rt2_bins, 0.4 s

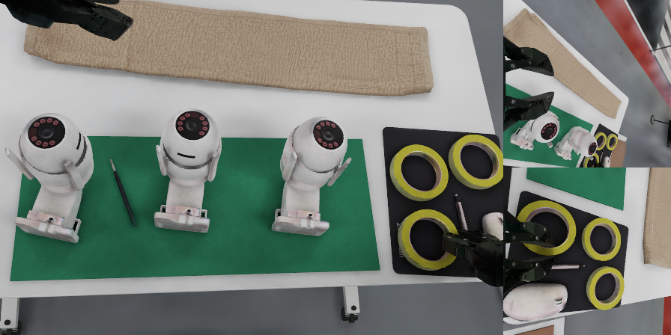R 332 -498 21, 49 3 -87, 8 -100 1, 16. L 575 70 294, 34 -54 -77, -85 -53 0, 33. Camera 152 -3 851, 35 -15 -93, -5 -99 14

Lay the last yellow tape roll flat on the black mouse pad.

0 126 128 149 128 126 129 182 128 128 128 128 128 128 165
